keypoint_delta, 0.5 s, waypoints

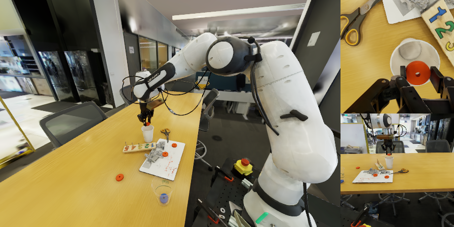R -160 416 721, 1 100 3, -53 3 -85, 37. Camera 565, 0 43 90, 100 0 0

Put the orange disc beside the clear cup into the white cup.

R500513503481502463520500524
